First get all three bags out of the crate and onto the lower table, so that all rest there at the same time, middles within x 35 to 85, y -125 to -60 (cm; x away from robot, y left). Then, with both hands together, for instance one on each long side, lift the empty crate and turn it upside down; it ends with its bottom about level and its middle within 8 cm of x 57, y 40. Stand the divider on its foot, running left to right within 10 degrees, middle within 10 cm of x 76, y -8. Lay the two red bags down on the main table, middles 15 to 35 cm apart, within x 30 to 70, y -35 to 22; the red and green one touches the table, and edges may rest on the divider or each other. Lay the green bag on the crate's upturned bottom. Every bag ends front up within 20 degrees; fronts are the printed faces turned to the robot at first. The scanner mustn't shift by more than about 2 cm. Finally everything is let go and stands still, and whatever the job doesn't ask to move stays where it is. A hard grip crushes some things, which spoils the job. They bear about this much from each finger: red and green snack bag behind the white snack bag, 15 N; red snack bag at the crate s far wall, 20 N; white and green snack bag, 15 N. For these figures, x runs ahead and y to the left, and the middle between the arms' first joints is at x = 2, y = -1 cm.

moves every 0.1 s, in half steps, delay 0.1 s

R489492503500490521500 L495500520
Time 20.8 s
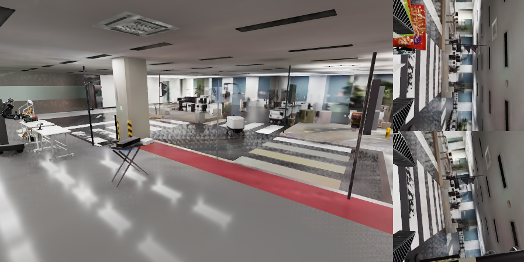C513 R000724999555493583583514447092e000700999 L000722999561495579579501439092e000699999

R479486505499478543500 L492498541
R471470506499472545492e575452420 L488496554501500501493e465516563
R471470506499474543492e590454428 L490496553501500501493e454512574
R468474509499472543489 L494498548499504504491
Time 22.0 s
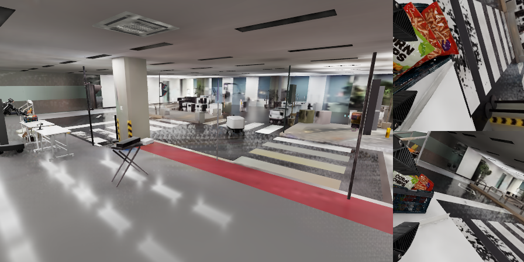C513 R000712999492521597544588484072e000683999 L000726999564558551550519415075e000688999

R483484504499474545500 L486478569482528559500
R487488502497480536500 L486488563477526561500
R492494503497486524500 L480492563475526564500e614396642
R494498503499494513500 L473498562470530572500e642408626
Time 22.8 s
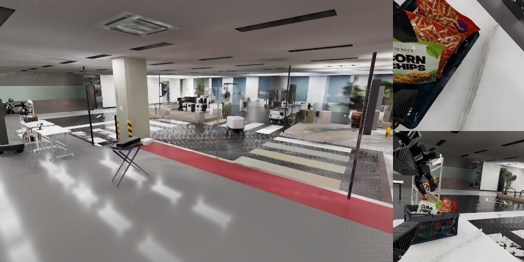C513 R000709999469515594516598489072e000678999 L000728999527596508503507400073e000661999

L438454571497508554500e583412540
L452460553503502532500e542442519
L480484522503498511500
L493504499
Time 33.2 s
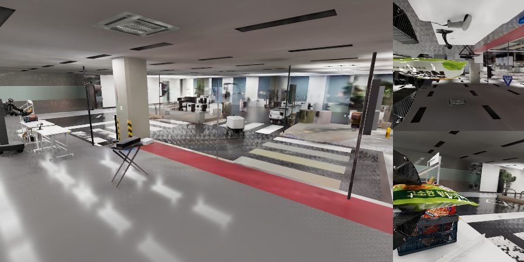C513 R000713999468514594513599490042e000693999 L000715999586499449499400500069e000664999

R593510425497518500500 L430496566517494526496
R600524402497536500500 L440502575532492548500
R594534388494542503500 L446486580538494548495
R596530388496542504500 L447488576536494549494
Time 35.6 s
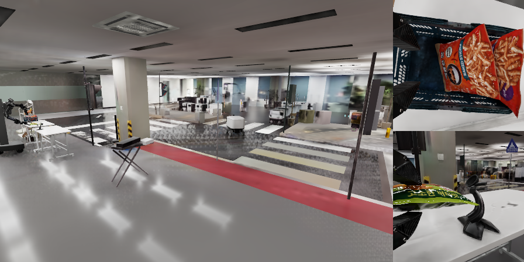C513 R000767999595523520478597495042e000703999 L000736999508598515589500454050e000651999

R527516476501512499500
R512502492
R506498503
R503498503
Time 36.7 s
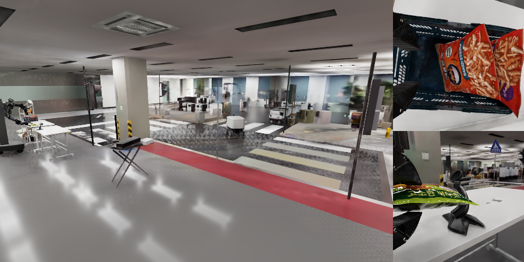C513 R000770999597522512478597497042e000706999 L000736999508598515589500454050e000652999

hold
R507544493499500510500 L500542497497500503500
R512590484497500521500 L501584496492502506500
R515602481497500524500 L495622493493500505500
R516592482498500520500 L494634500
R516570485498500517500 L490640493
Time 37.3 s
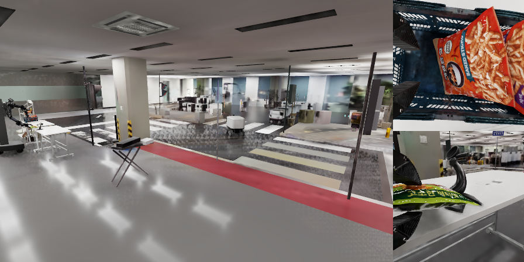C513 R000788999593536513465593495042e000706999 L000758999507599513589500454050e000657999

R512552487497502516500 L494634495
R502538491498502511500 L493616496
R494532495499500507500 L493598496e532556491
R491524495499500504533 L494570500e522546490
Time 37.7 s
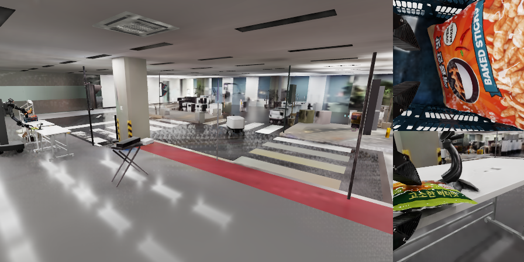C513 R000793999591540512460592495043e000705999 L000780999506599513588500453050e000666999

R488518495499502504533 L499548499
R488510495500500503526 L508520512
R484510494501500501511 L511508518503500497500
R483508490 L516500530506500497500
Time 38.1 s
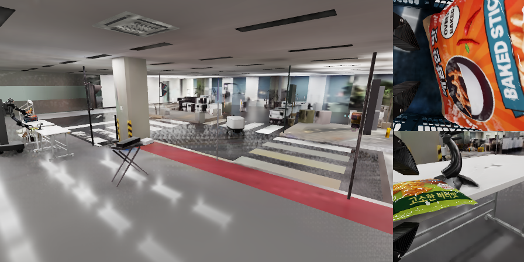C513 R000795999590541512459591494074e000705999 L000789999506599512589500454050e000672999

R483508490 L520498537508498497500
R466508480 L529494542510500495500
R450508468 L531494547511500494500
R434504456 L531494549511498494500
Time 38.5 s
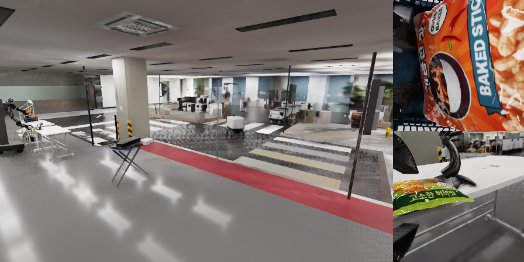C513 R000795999590541512459591495076e000705999 L000789999509598519588500453050e000673999

R433494455 L528496547510498495500
R440460459 L525494541508500494500
R447432463 L520494537508500494500
R454396488501480499500 L513496528506498497500
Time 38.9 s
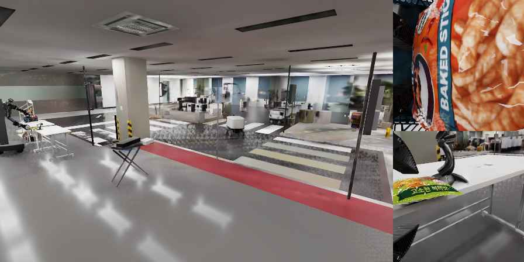C513 R000790999590542512458591495076e000702999 L000789999513596524588500453050e000674999

R454378509504460498500 L512496519
R455374513501454499500 L502480504499500501500
R457378518500454500500 L492466490496500504500e480490501
R451388539503454500500 L488424481e448474501
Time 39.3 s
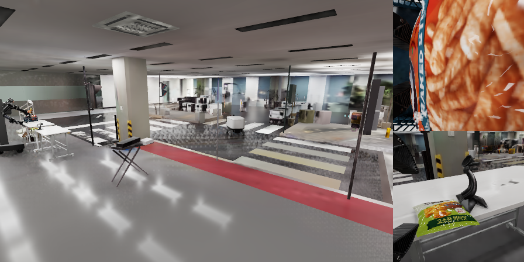C513 R000762999582540541463592486076e000685999 L000786999511597523588502453050e000672999

R449396553503456500500 L490390475
R443416575503454500500 L492366476
R443426589503454497500 L497354473
R443442599504454498500 L505380488519528479505
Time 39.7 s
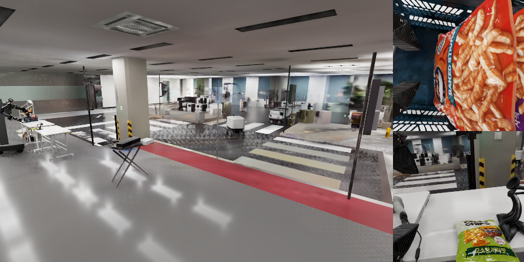C513 R000743999564537568470593477076e000672999 L000762999510597522589501454050e000663999

R443452605504454498500 L513410501536552463505
R443456610504454498500 L501430487533562470509
R442456612506454500500 L506430481527570476507
R442458612506454500500 L507426493525572485509
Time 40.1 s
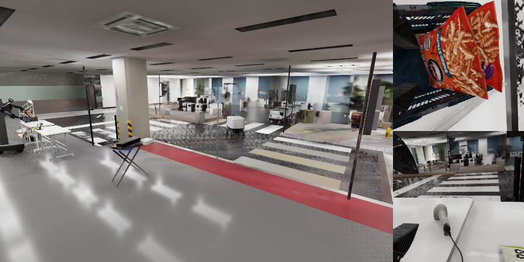C513 R000734999537533587480594473076e000666999 L000745999545584531559499419058e000653999

R442458612504454498500 L501428499525572493507
R439460612504452498500 L515432511522574506509
R439460612506452497500 L518436525519572517507
R436464612506454497500 L535454545517566529506
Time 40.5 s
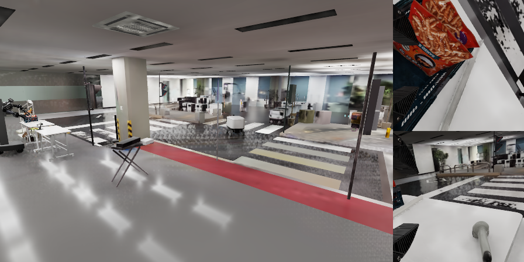C513 R000725999506530595491595471076e000664999 L000733999554583514505514401068e000650999

R433466612506454500500 L538478556516560539500
R430468612506452500500 L547496556514550550500e628544562
R429470611504452498500 L538508559511538562500e653534558
R426472608504452498500 L537510542507522552500
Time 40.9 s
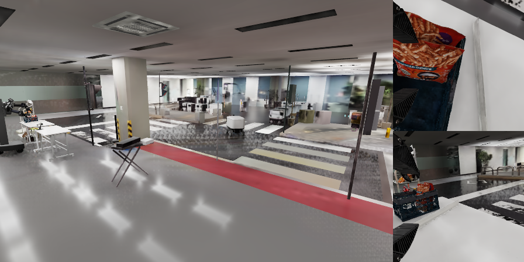C513 R000719999478527594500596473076e000661999 L000732999528596507465517408071e000654999

R426474608506454500500 L526502537506510541500
R427478607504454498500 L505500524504502522500
R424482604503452497500 L503498508
R423486600500450497500 L495498506
